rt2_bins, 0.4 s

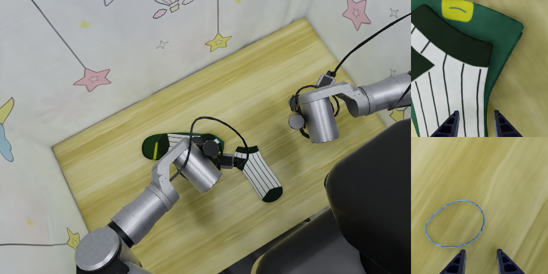R 288 -298 56, 23 -45 -86, -88 -47 0, 28. L 359 88 35, 19 -15 -97, -76 61 -24, 32. Camera 177 166 1002, 22 -14 -97, -55 -83 0

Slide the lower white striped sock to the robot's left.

0 128 128 128 128 128 128 186 127 128 125 127 128 128 248
